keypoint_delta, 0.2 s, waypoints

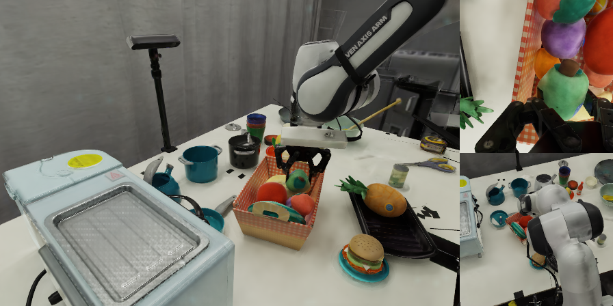R 187 412 616, 0 100 0, -98 0 18, 54. Camera 502, 0 47 88, 100 -1 0

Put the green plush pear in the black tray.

R511430493460501508540500493
